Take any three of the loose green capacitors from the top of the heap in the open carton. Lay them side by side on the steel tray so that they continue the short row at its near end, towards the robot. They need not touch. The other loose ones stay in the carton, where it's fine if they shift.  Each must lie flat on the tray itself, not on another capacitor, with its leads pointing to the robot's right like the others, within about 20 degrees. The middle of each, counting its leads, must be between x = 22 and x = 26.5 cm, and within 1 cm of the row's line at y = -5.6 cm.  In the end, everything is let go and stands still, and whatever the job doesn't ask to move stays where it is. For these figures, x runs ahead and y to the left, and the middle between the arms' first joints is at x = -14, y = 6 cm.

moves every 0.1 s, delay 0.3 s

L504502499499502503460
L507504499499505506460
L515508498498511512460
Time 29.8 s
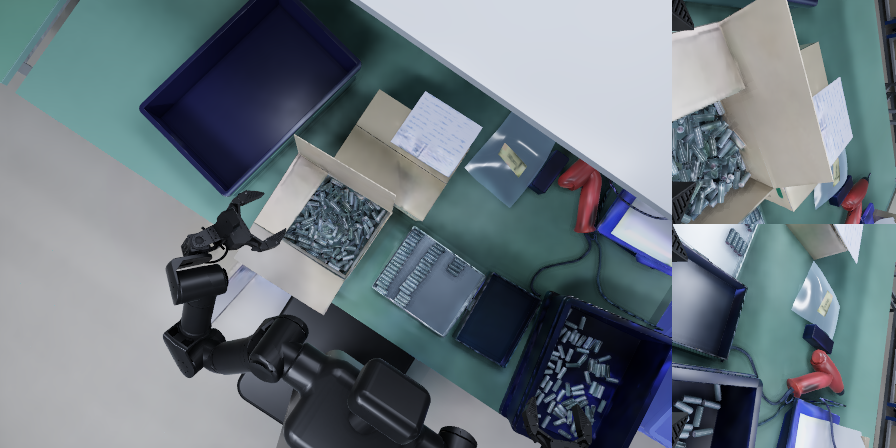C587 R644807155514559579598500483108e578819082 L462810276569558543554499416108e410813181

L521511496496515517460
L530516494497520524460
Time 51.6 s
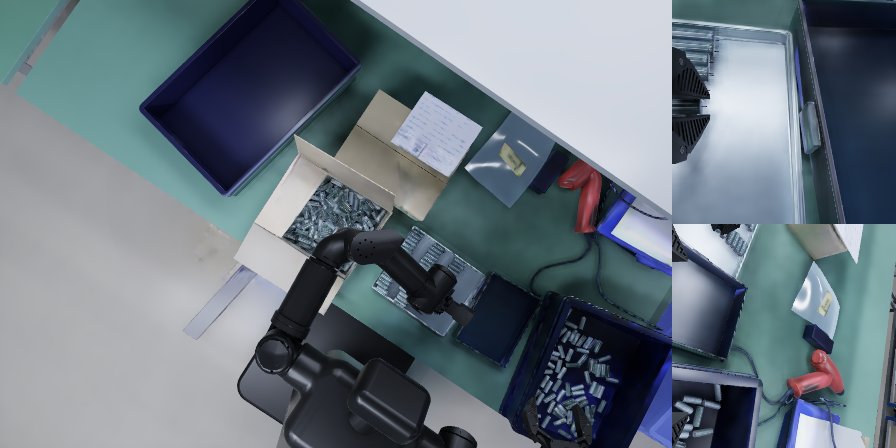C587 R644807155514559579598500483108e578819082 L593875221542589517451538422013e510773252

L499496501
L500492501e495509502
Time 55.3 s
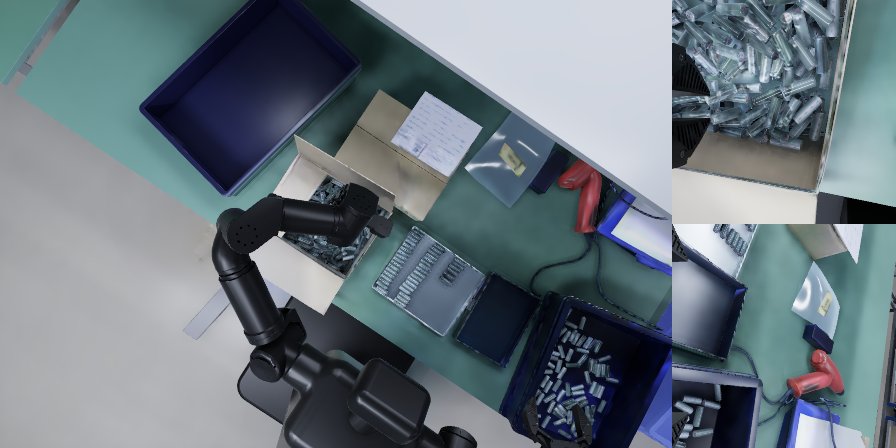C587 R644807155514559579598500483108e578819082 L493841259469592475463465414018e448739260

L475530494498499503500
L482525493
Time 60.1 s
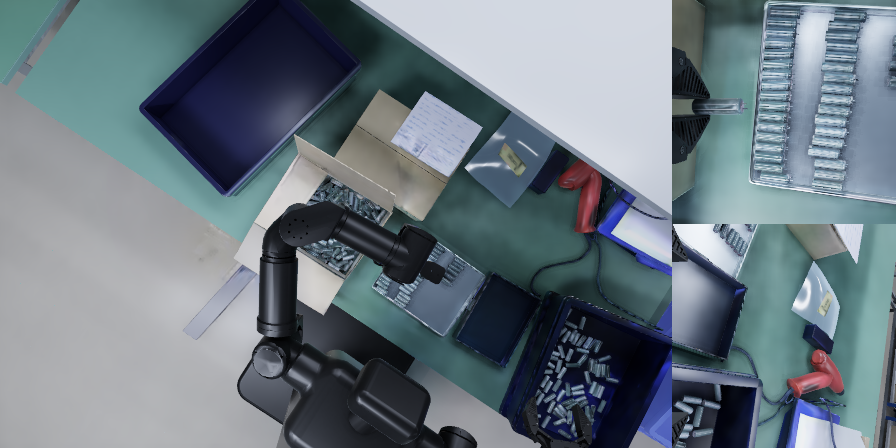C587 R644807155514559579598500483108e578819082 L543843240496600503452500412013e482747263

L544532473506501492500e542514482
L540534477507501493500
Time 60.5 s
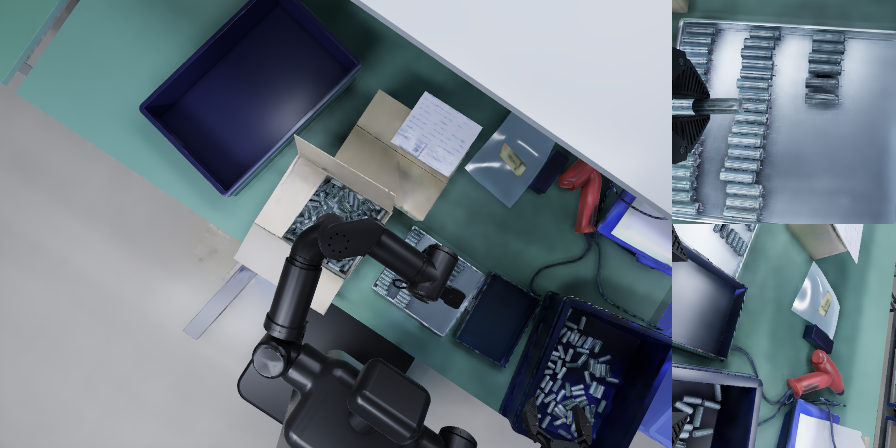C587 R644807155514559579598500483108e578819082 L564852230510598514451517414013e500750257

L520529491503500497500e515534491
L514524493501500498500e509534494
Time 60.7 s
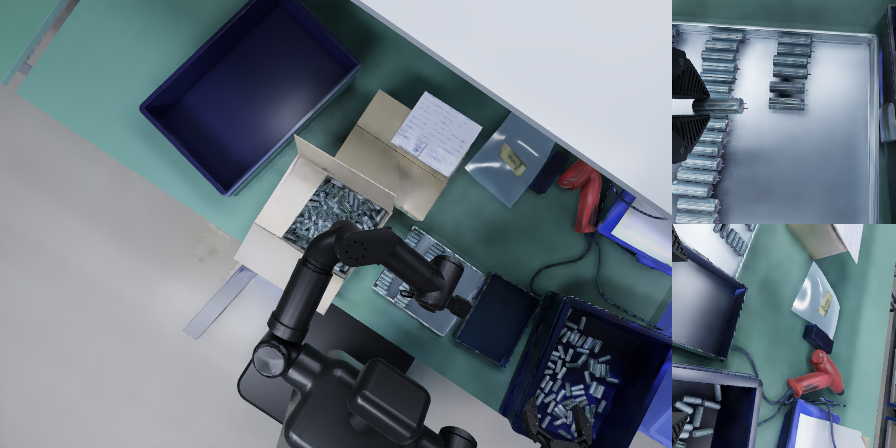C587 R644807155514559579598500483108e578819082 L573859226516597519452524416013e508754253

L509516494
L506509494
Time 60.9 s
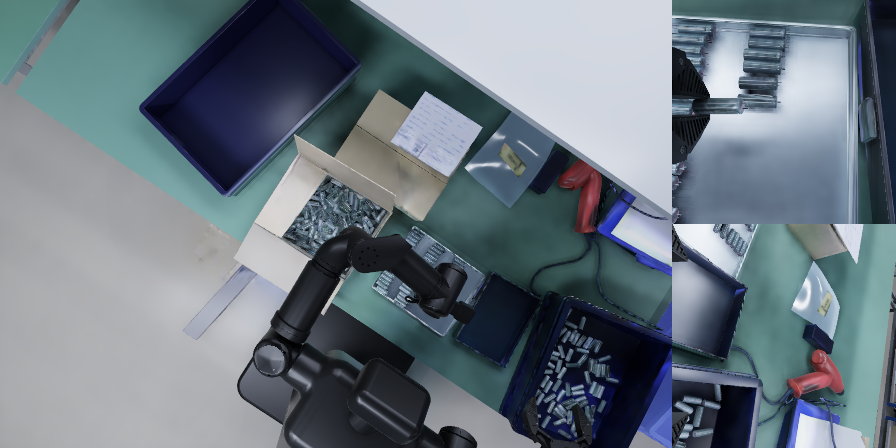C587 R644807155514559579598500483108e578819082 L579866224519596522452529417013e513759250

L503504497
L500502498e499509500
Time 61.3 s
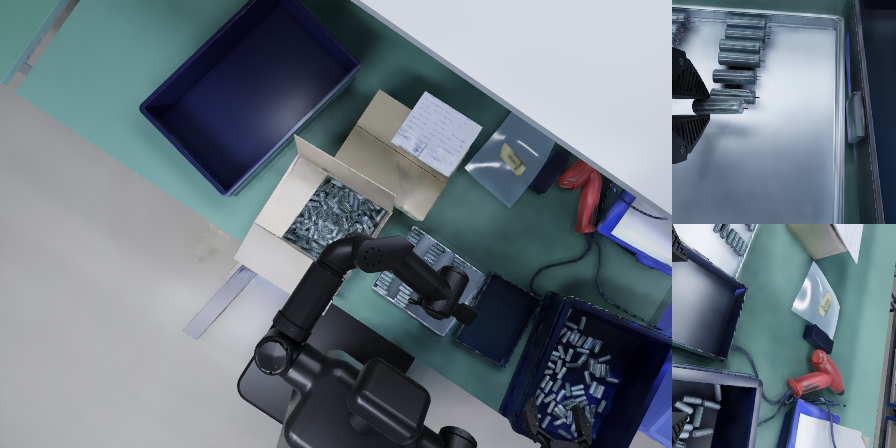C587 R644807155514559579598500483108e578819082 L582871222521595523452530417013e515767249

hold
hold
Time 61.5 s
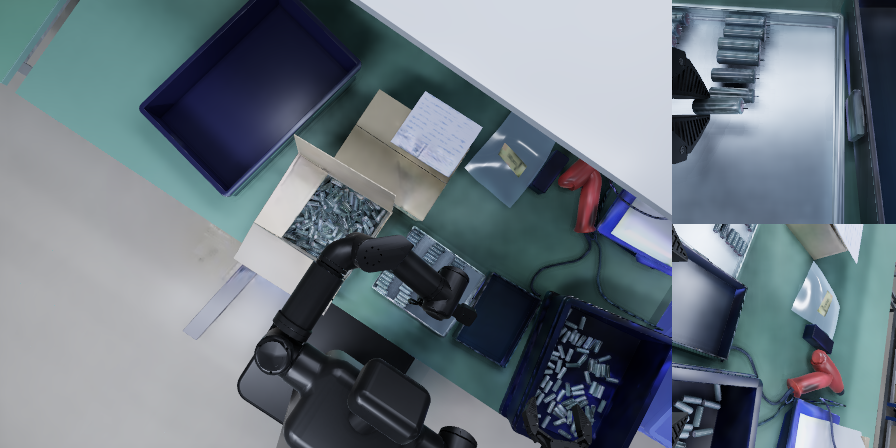C587 R644807155514559579598500483108e578819082 L582872222520595523452530417013e515768248

hold
L502504500501500500500
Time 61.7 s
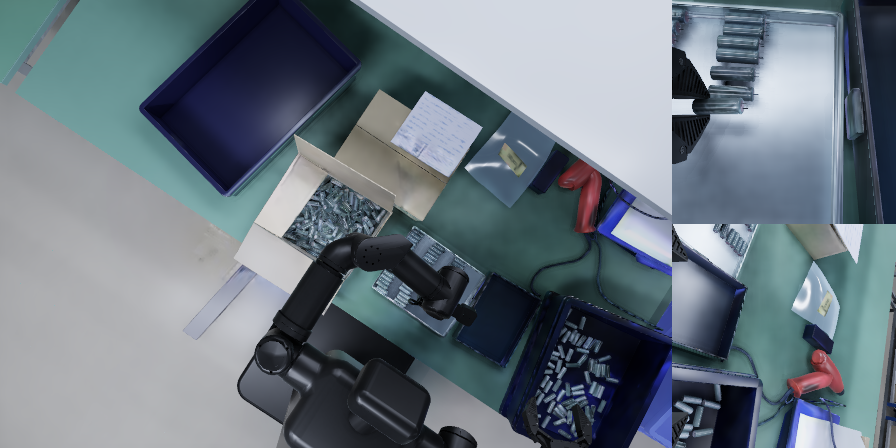C587 R644807155514559579598500483108e578819082 L582872222520595522452530417013e515769249

L503507500
L502508499
L501508499e498516499
L501506497e498515500
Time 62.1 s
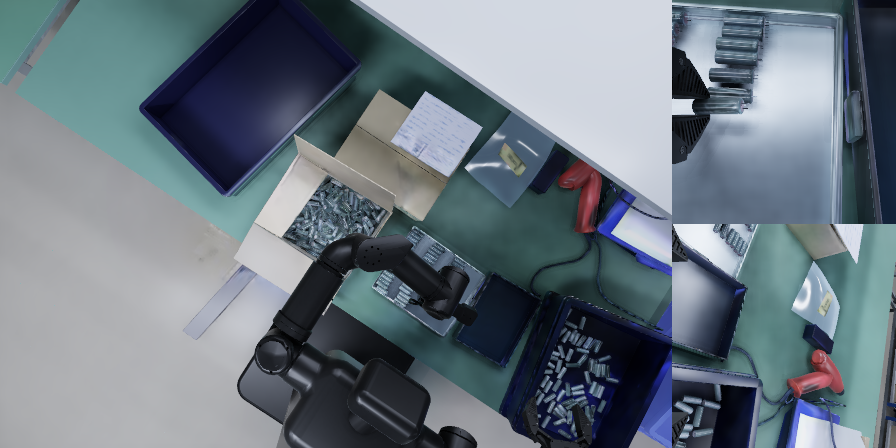C587 R644807155514559579598500483108e578819082 L583872222521595523453530417013e515769248

L500505497
L500502499
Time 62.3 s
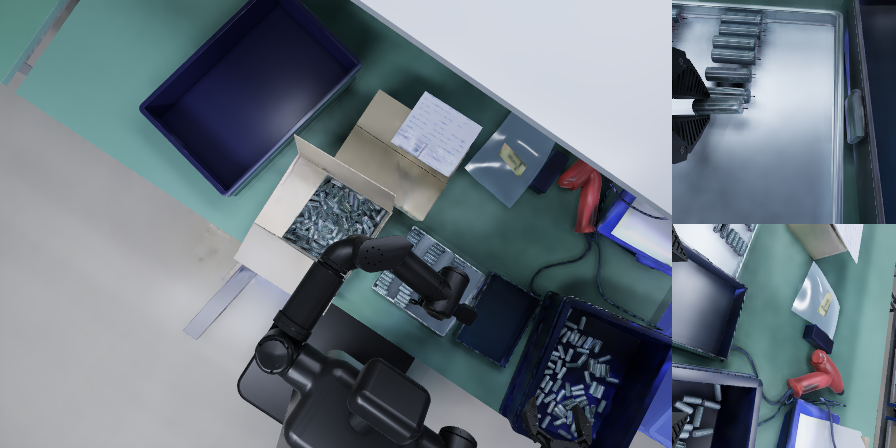C587 R644807155514559579598500483108e578819082 L583874222521595524452531418013e516771248

hold
hold
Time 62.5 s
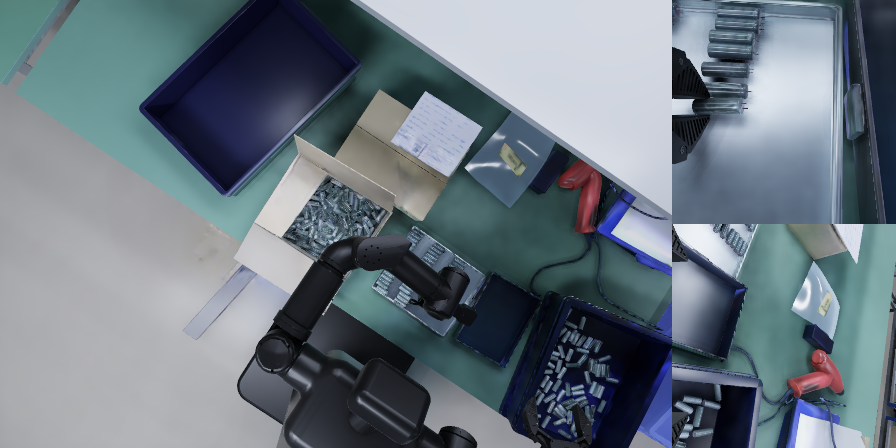C587 R644807155514559579598500483108e578819082 L583875221520595523452530418013e515774247

hold
L500500500500500500514e497507501
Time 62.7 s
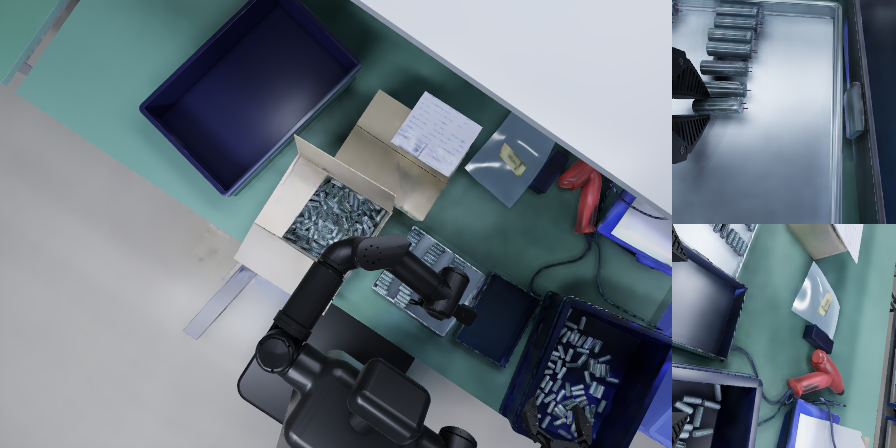C587 R644807155514559579598500483108e578819082 L583875221520595523452530418013e515775247

L500500500500501500505e497507501
L500499498
L499496499
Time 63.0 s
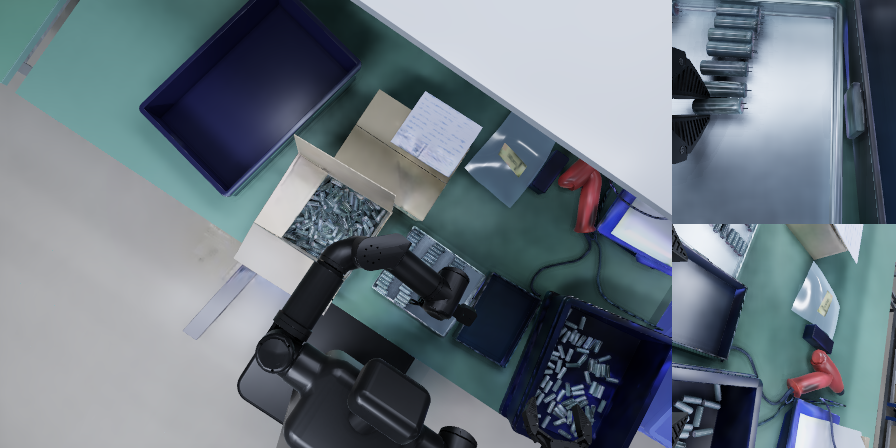C587 R644807155514559579598500483108e578819082 L583875222520595524452531418014e515775247

L499492501
L500489502
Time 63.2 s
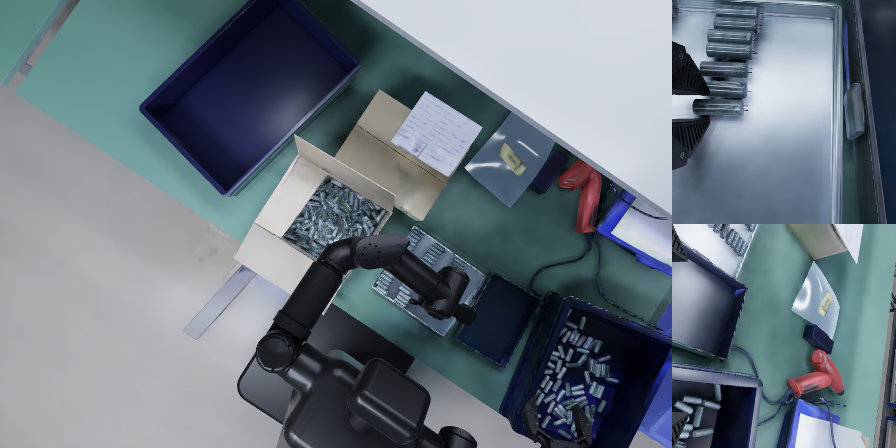C587 R644807155514559579598500483108e578819082 L583875221520595523452530418019e515776248

L501492502
L501497501
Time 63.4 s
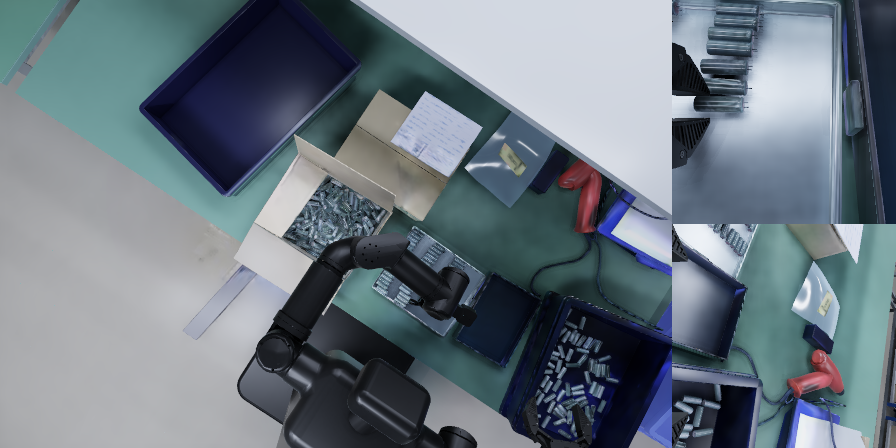C587 R644807155514559579598500483108e578819082 L583875221520595523452530418018e515775248

hold
hold
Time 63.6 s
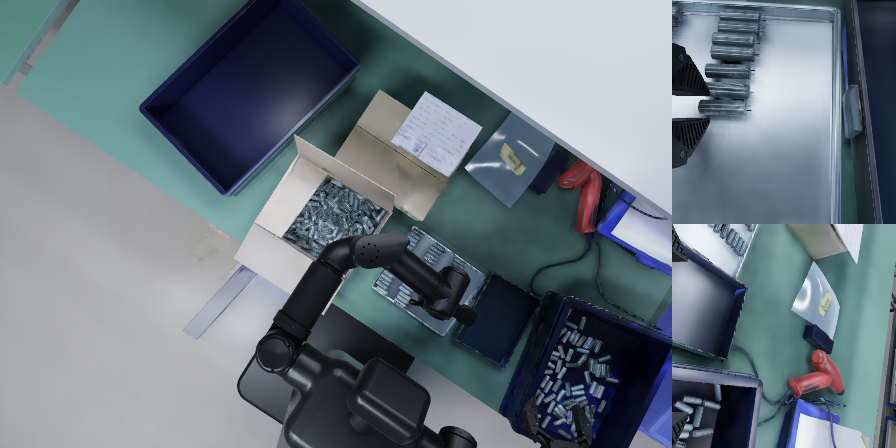C587 R644807155514559579598500483108e578819082 L583873221520595523452530418018e515775248

L497495500
L495490499
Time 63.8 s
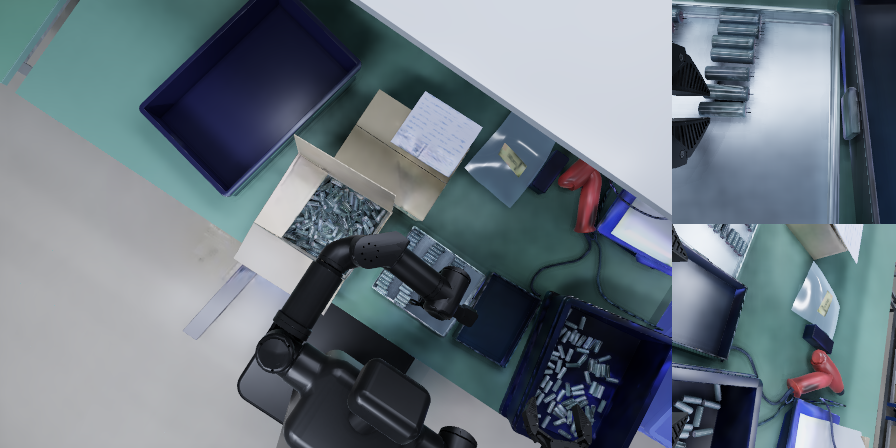C587 R644807155514559579598500483108e578819082 L583872221520595523452530418018e514774248

L492478497500500499540
L489469496501500499540
L487464496501500499532
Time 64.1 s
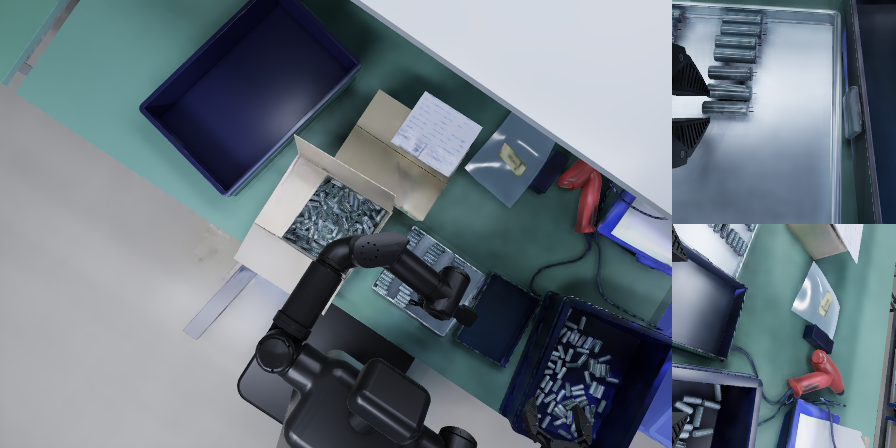C587 R644807155514559579598500483108e578819082 L582871221520595523452530418018e514774249

L484463496500501499514
L486468499501501499505e490469507
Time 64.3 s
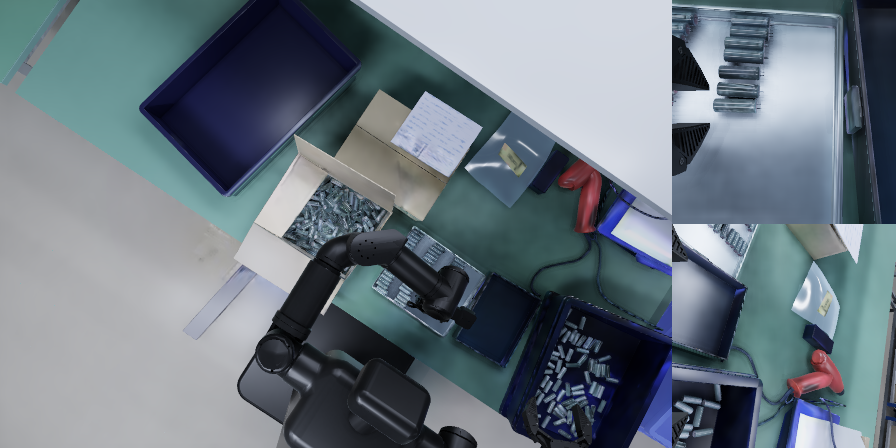C587 R644807155514559579598500483108e578819082 L580867220520595523452530417036e513772250

L489474500e493470504
L492483502
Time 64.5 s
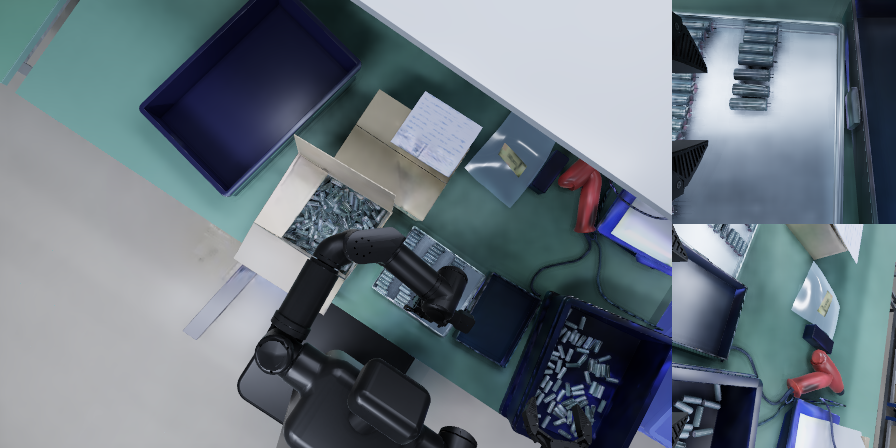C587 R644807155514559579598500483108e578819082 L576859219520595523453530417056e511767252

L495490502
L498496500
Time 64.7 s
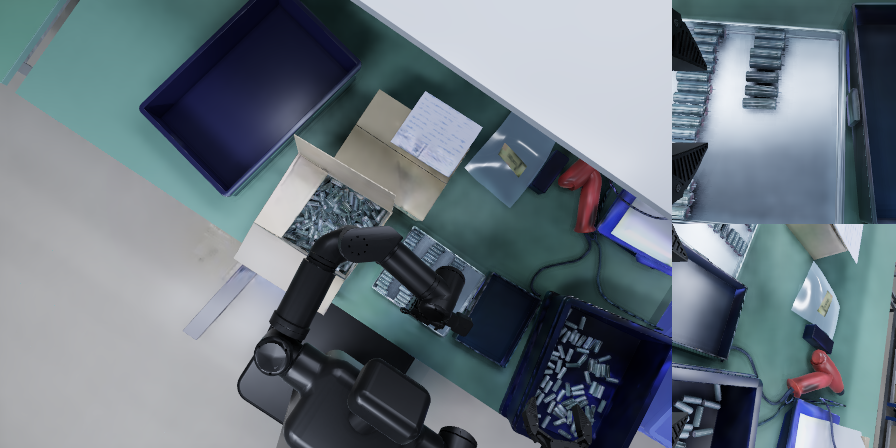C587 R644807155514559579598500483108e578819082 L574853218521595523453530417058e509762253

hold
hold
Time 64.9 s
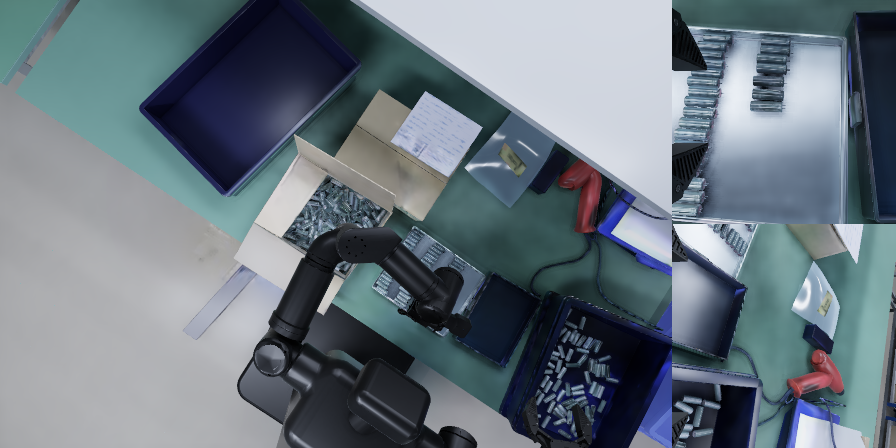C587 R644807155514559579598500483108e578819082 L572850218521595524453531418058e508758254

hold
hold
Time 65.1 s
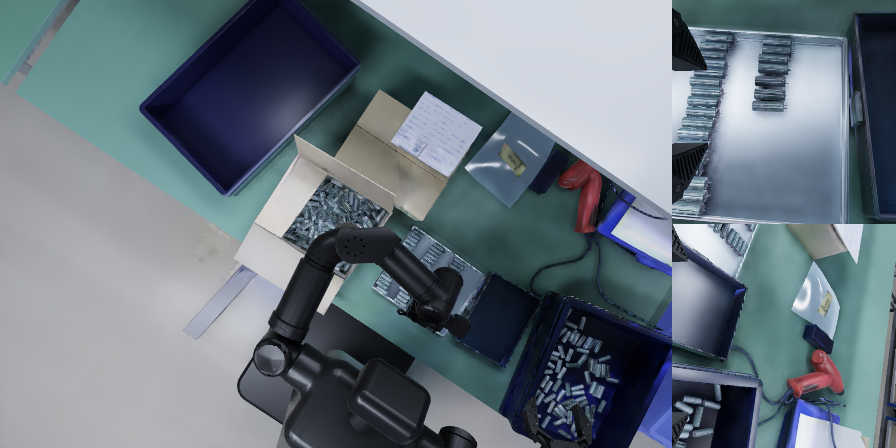C587 R644807155514559579598500483108e578819082 L572850218521595524452531418058e508757254

hold
hold
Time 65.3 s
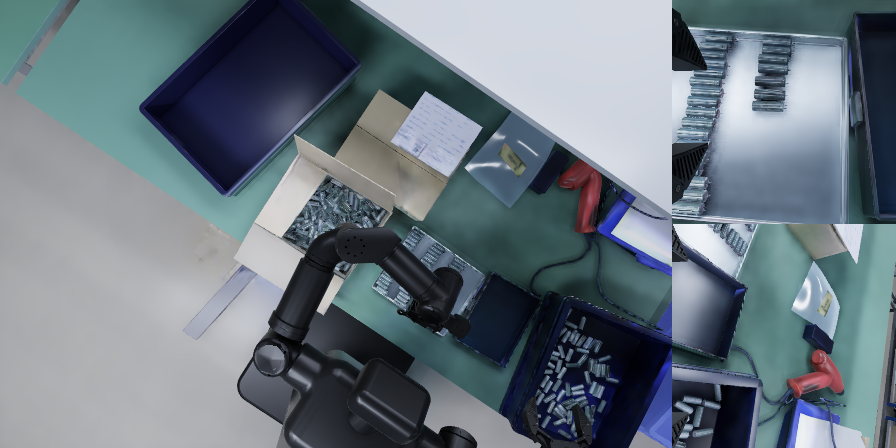C587 R644807155514559579598500483108e578819082 L572850218521595524452531418058e508757254

hold
hold
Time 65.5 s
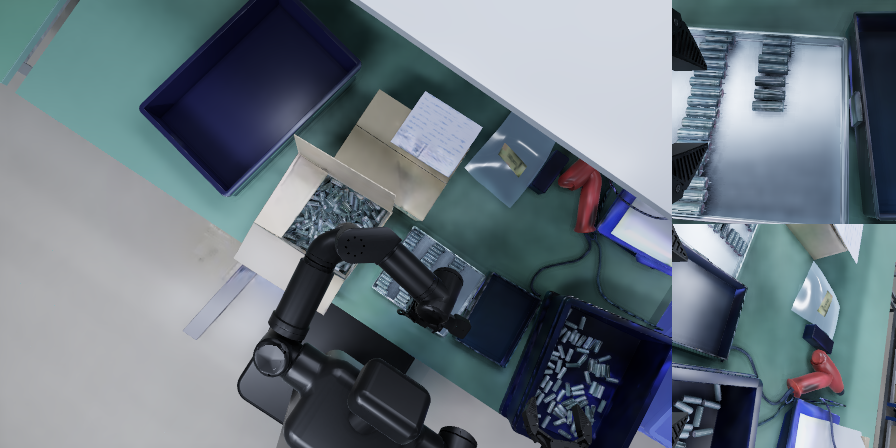C587 R644807155514559579598500483108e578819082 L572850218521595524452531418058e508757254

hold
hold
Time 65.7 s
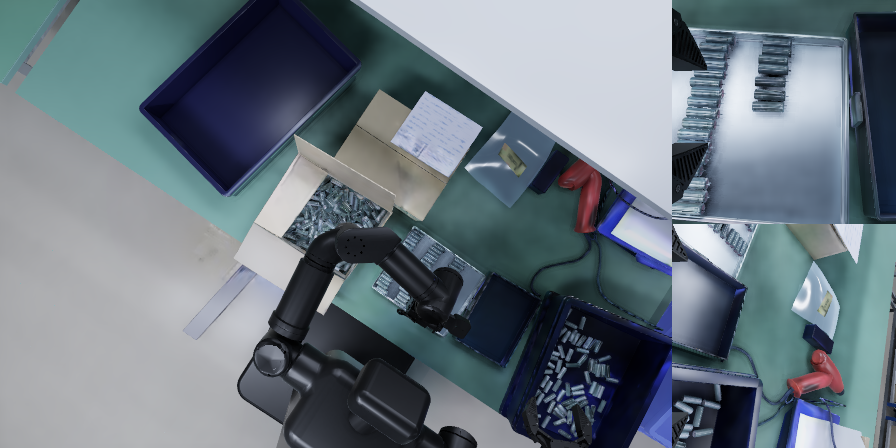C587 R644807155514559579598500483108e578819082 L572850218521595524452531418058e508757254

hold
hold
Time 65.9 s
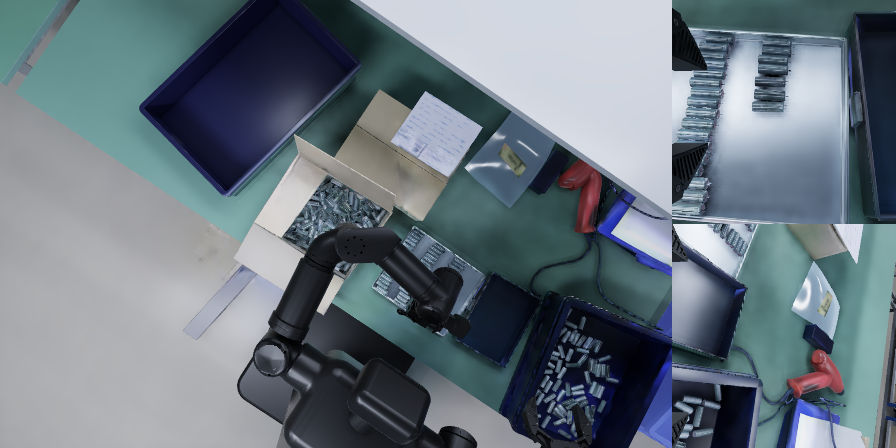C587 R644807155514559579598500483108e578819082 L572850218521595524452531418058e508757254

hold
hold
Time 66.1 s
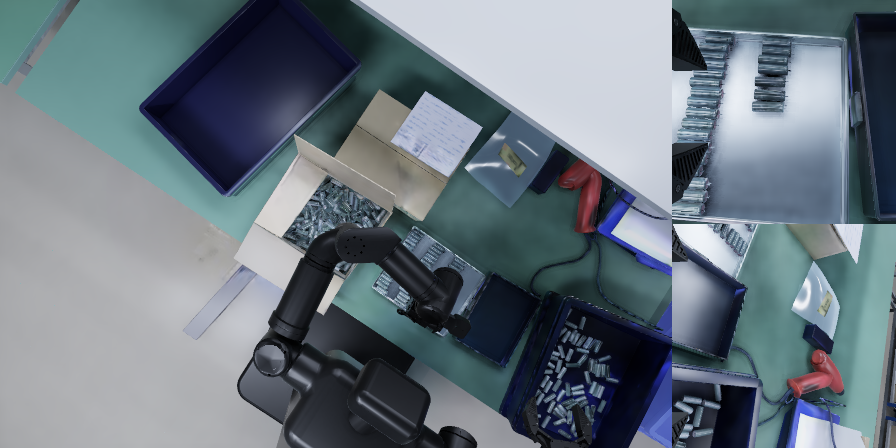C587 R644807155514559579598500483108e578819082 L572850218521595524452531418058e508758254

done
